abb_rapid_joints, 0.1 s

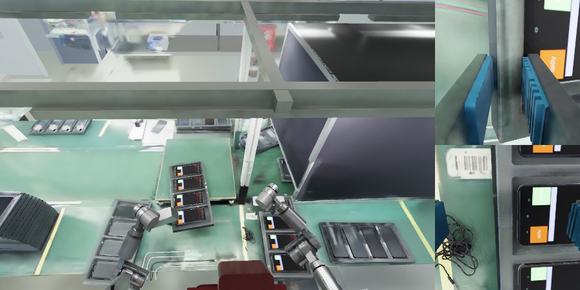R joints 163 -99 42 56 37 -111 -132, 492 -211 139, 16 -7 -99, -5 -100 6, 74. L joints -119 -83 116 -110 -29 109 -50, 457 258 122, 25 -30 -92, 14 -93 34, 18. Camera -55 68 1220, 69 -4 -72, -3 -100 2
T_ROB_R: MoveAbsJ [163.0,-99.2,42.5,56.1,37.5,-110.7,-132.1], vmax, fine, tool0;
T_ROB_R: g_MoveTo 74.0;
T_ROB_L: MoveAbsJ [-118.8,-83.3,116.2,-110.4,-29.3,109.2,-50.5], vmax, fine, tool0;
T_ROB_L: g_MoveTo 17.6;

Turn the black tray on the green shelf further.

T_ROB_L: MoveAbsJ [-117.5,-85.6,118.1,-112.5,-25.5,110.4,-55.8], vmax, fine, tool0;
T_ROB_L: g_MoveTo 0.0;
